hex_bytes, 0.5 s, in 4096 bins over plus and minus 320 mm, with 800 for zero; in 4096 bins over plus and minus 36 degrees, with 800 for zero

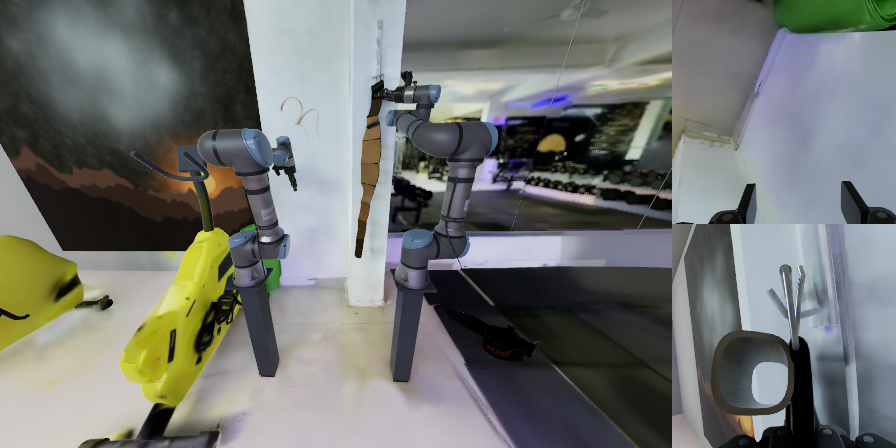R 236 -311 1236, -79 -15 59, 58 11 81, 10. L -284 194 1260, 2 91 42, -39 -38 84, 60. Camera 1202, -1 34 94, 100 2 0

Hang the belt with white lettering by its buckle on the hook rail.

7DF8087FC800800800FEF800800800800800800510
